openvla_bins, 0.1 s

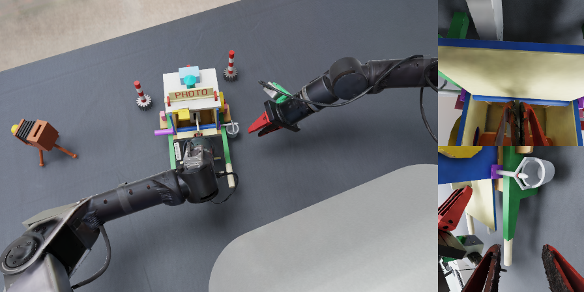R 95 -33 737, -69 43 59, 70 18 69, 31. L -49 -26 761, -6 -36 93, -99 12 -2, 3. Camera 783, 0 -41 -91

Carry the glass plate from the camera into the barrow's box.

128 128 128 128 128 128 87 129 128 128 128 128 128 0
